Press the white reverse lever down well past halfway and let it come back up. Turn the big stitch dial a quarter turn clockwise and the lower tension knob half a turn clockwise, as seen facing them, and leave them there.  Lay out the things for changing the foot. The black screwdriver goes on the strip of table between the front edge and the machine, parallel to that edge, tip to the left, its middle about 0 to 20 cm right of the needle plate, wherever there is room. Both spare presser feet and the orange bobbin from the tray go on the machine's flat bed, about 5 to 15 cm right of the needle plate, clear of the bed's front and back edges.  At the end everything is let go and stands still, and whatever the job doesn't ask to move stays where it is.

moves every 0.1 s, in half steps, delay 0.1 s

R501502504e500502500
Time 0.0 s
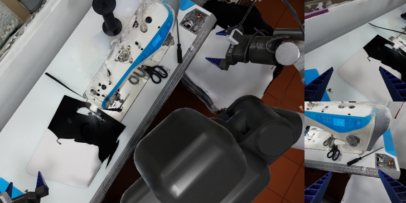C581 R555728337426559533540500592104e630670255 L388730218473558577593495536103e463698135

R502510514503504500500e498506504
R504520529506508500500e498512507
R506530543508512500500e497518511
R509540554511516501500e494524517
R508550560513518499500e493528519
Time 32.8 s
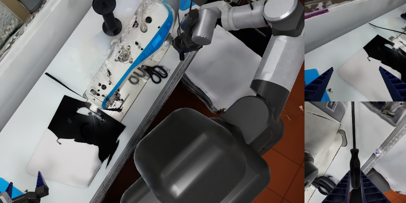C581 R534770344483598508598517507022e588652325 L388730218473558577593495536103e463698135

R586466366474464489490e549456474
R595450333467458490490e557450465
R591438315462456494490e560448456
R580430311462456500490e556452452
R562430328464462505490e549458453
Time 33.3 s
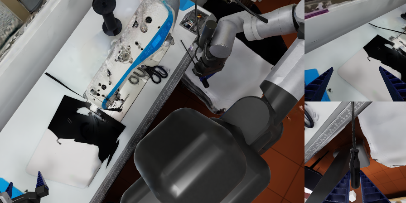C581 R555758307492597478591516538022e600641317 L388730218473558577593495536103e463698135

R544438358470472506490e537468461
R523460412480484505490e521482476
R509484462491494502490e509494489
R503496492
hold
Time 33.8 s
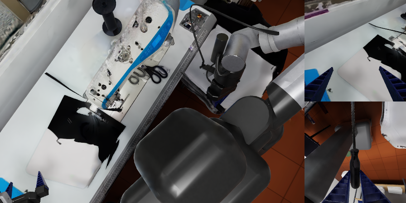C581 R563747282494591460583527549022e607635310 L388730218473558577593495536103e463698135

hold
hold
R500504503500494500490e497504506
R494512514503478506490e486514518
R484526528507458510490e472524531
R471536540509442513490e455538546
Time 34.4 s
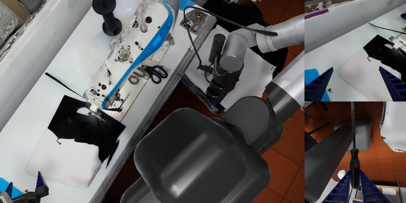C581 R563749284497592461576528559022e605637312 L388730218473558577593495536103e463698135

R452544549510428518490e441548551
R433550558513416523490e427554553
R415552555512410525490e415560550
R393550551513406526490e404564543
R370548542514404528490e398566533
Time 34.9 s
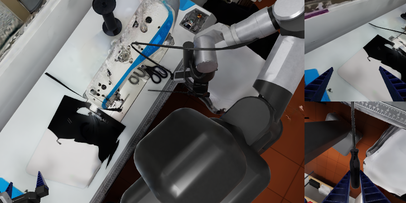C581 R547761297505596471509528596022e587650324 L388730218473558577593495536103e463698135

R361542528516408526490e394566523
R356534514514414525490e396560510
R360524500513422523490e402554499
R370516491513432520490e414546494
R390510486510446518490e428538489
